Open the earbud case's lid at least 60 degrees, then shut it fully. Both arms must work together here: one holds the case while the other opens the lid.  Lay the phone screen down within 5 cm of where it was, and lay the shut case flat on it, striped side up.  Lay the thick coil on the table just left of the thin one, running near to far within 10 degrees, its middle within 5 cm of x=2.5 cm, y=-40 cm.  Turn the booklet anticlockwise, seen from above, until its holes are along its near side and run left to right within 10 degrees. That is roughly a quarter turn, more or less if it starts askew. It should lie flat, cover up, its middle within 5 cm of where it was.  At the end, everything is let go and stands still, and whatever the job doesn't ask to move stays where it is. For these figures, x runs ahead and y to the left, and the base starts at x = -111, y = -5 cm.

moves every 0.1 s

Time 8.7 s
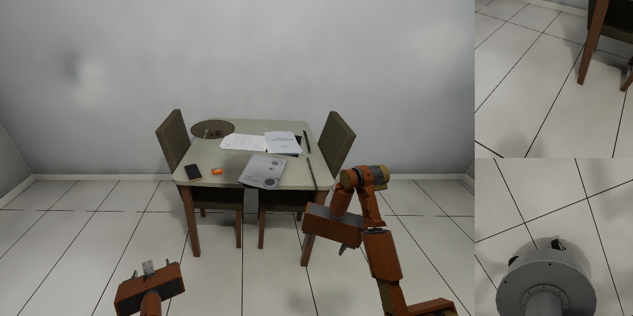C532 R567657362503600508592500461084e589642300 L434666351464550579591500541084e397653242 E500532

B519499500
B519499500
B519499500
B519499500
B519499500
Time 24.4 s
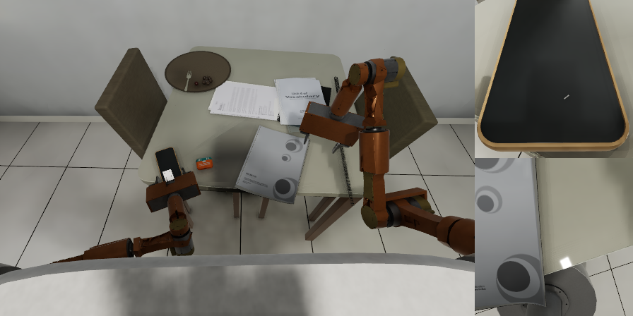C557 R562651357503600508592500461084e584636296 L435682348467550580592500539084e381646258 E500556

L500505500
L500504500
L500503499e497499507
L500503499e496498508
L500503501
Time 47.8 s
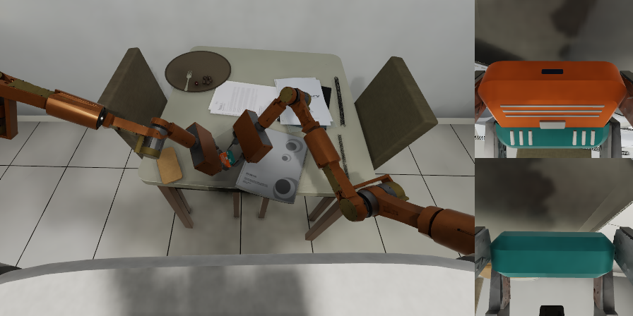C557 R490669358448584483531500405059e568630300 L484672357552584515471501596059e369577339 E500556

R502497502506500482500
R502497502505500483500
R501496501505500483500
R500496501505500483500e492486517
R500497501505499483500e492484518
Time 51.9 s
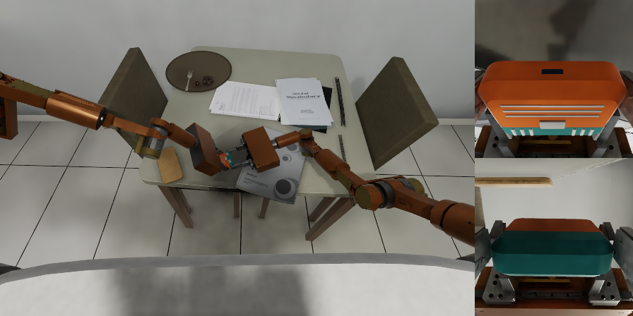C557 R488672358406515470530501405060e580630305 L484672357551585515470501595059e369577339 E500556

hold
hold
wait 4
R500500500500500500524
R500500500500500500524
R500500500500500500509
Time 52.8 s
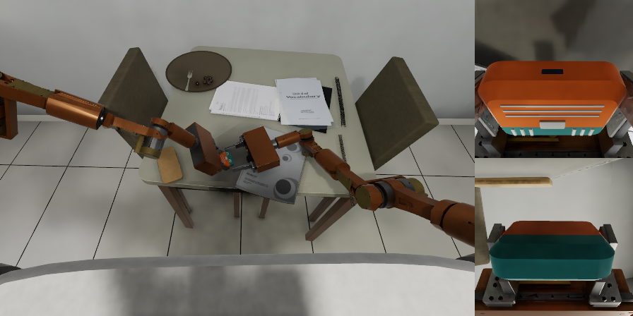C557 R488672358406515470530500405084e580630305 L484672357551584515470501595059e369577339 E500556

hold
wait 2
R509496503
R518492506
R524493506501500497495 L490500501500500501490
R525495505502500494495 L479500501
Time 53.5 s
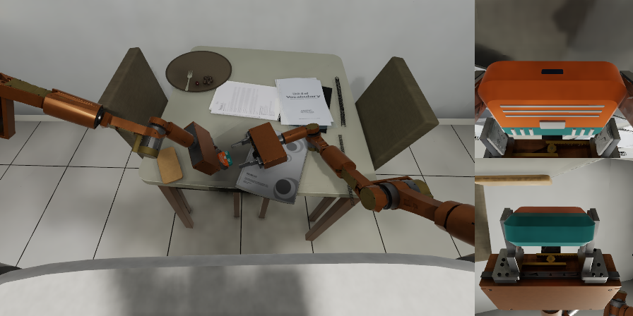C557 R495669360406518470531500405080e584631305 L482671358551584516470501595059e367576339 E500556

R528498504504500489493 L475500502500499501490
R531501503505500485493 L475501502499499502490e486484500
R532502503505500483493 L475500502e487481501
R532502503505500483493 L474500503500500502490
R533501503506500483493 L475500503
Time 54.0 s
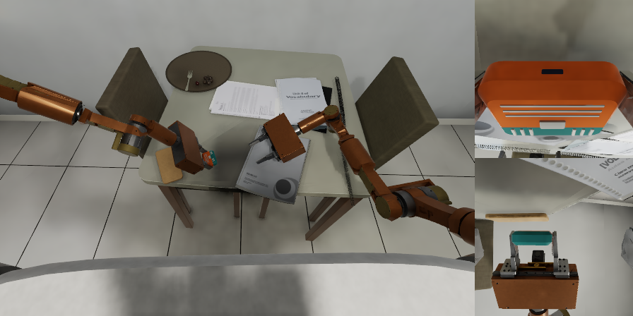C557 R509668362414543472531500405069e594635301 L469671358549586515469501595059e359570338 E500556

R534501503506500483493 L475499502500499501490
R533500504506500483493 L475500502499499502490
R532501504505500483493 L475500502e488484499
R532500504505500483493 L475500502500499501490
R533501504505500483493 L475500503500499502490
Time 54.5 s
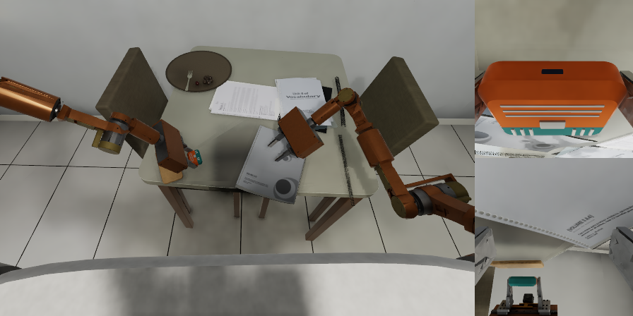C557 R529670363435573479531500405055e605634303 L455671359546587515468501595059e350563336 E500556

R534501504506500482493 L475500502e488485497
R533500504506500482493 L475500502500499501490
R533500504505500483493 L475499503500499502490
R533500504505500483493 L475500502
R533500503505500483493 L476500502499499501490
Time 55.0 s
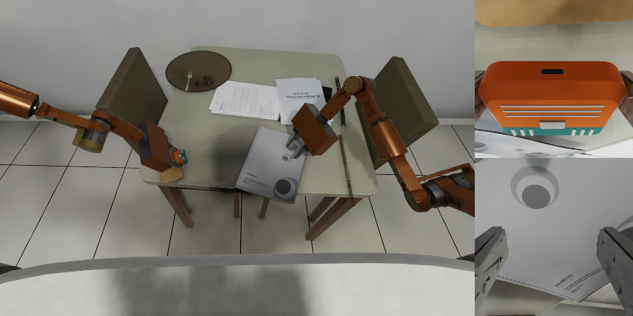C557 R546671365463592487532500405042e613632306 L441672359544589515467500594059e343557333 E500556

R532499504505500483493e507496504 L475500502e494480499
R532500504505500483493e505497504 L477501502500500502490e496480500
R531500503505500483493 L479501503
R528504503505500485493 L484505502
R523507503504500488493 L488509502500499501490
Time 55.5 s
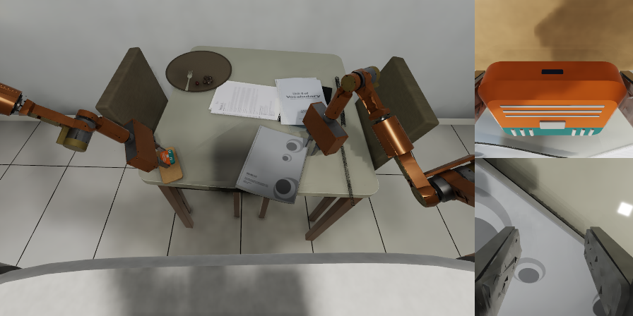C557 R562672367492600497532500405029e616630308 L431673360542590514467500594059e339552332 E500556

R516513502502500492493 L492514500e504502503
R511516501502500495493 L496515500e506503504
R506512501501500497493 L499511500
R503510500500500499493 L500505500
R501509500500500500493
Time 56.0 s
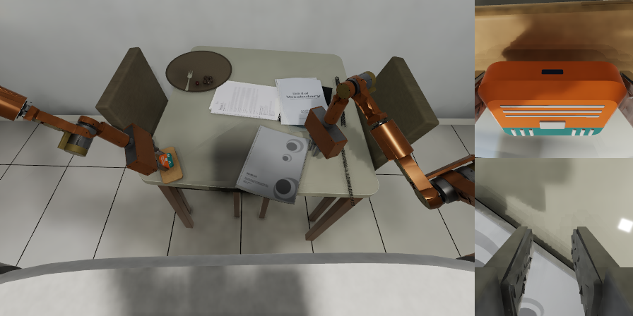C557 R566677369499600500532500405017e618630307 L429678360541590515466500594059e340553333 E500556

R500509500500500500493
R500507500500500500494
R500505500500500500495
R500505500500500500495
R500506500500500500495
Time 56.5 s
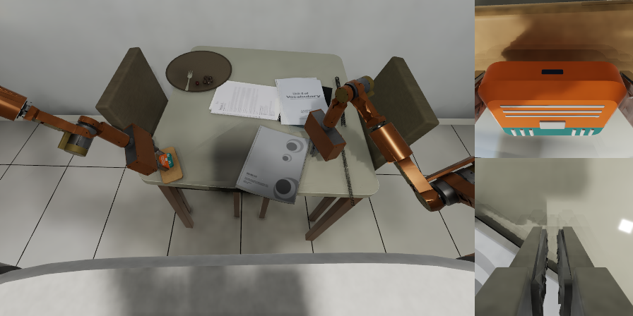C557 R567681369499600500532500405002e618631306 L429678360541590514466500594059e340553333 E500556

R500506500
R500504500
hold
Le503496502
Le503496502
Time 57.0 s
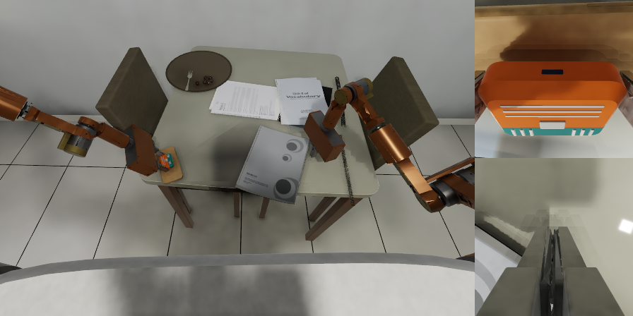C557 R567682369499600500532500405000e618631306 L429679359541590514466501594059e341553333 E500556

hold
hold
hold
hold
hold
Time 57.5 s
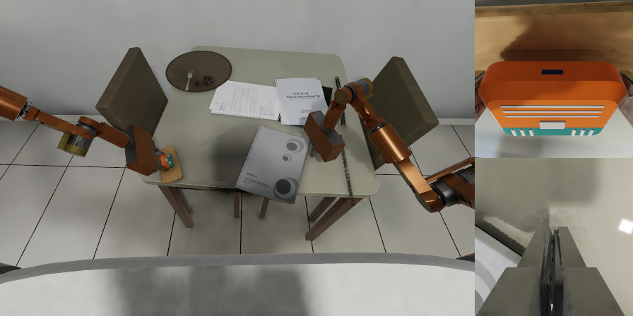C557 R567682369499600500532500405000e618631306 L429678360541590514466500594059e341553333 E500556

hold
hold
L500502500
L500504500
L500503500
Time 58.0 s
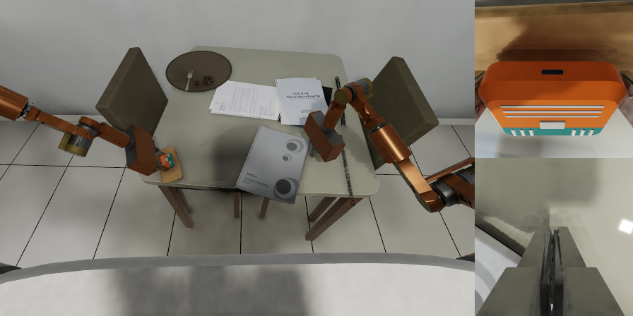C557 R567682369499600500532500405000e618631306 L429679360541590515466500594059e341553333 E500556

L500504499499500499490
L500505500
L500503500
L500502500
L500503500
